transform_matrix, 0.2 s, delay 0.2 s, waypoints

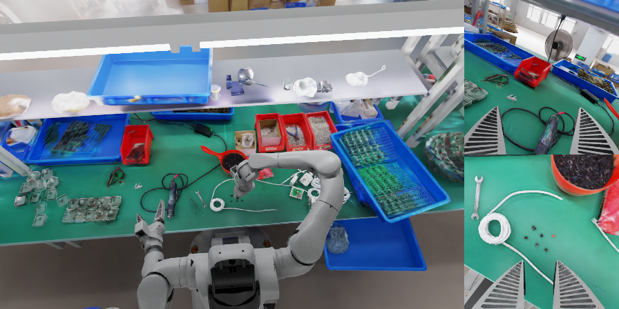R 422 -80 130, 13 5 -99, 49 -87 2, 48. L 346 362 231, 91 22 -36, 34 -89 30, 119. Camera -148 -3 1407, 54 -3 -84, -8 -100 -2
right matrix: 0.862 0.491 0.129 0.422 0.489 -0.871 0.045 -0.080 0.134 0.024 -0.991 0.130; gripper: 0.048
left matrix: 0.250 0.336 0.908 0.346 0.395 -0.892 0.221 0.362 0.884 0.304 -0.356 0.231; gripper: 0.119

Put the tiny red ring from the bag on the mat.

done
